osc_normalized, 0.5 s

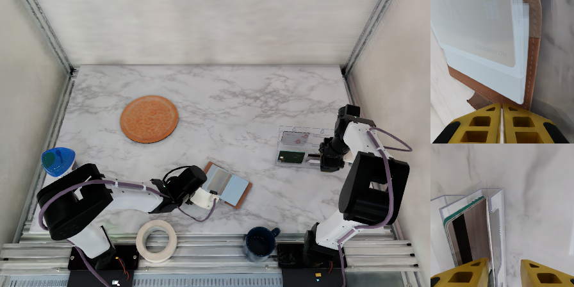R 282 -380 56, 9 1 -100, -99 12 -9, 24. L 240 41 13, 59 -29 -75, -62 43 -65, 0. Camera -164 -6 944, 51 -2 -86, -1 -100 1

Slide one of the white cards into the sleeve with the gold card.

[0.002, 0.003, -0.001, 0.000, 0.000, 0.000, 0.49, 0.000, 0.000, 0.002, -0.003, 0.000, 0.000, 1.00]
